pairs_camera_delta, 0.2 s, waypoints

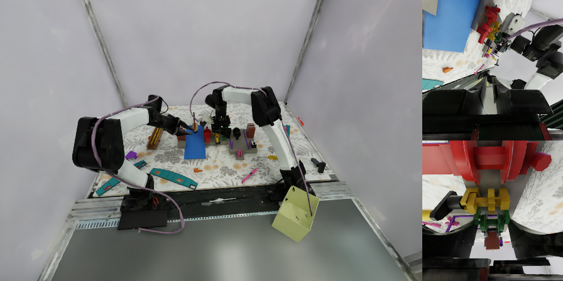R 87 -45 998, 1 72 69, -6 -69 72, 72. L -99 -45 821, 69 17 70, 38 -91 -15, 17. Camera 707, 0 -73 -69

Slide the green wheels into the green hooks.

R: position x=-4 y=-1 z=-1 rotation rx=+0.0 ry=-0.2 rz=+0.0 grip=-5 | L: position x=+0 y=+0 z=+0 rotation rx=+0.1 ry=+0.1 rz=-0.1 grip=+1
